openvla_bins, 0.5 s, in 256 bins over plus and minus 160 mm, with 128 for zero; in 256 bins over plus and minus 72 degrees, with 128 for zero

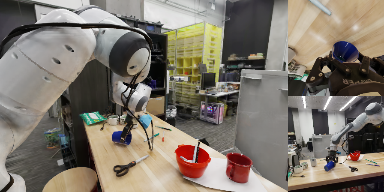R -114 248 873, -36 89 26, -23 19 -96, 87. Camera 446, -1 -98 -20

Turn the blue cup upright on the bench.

128 128 128 128 128 128 139
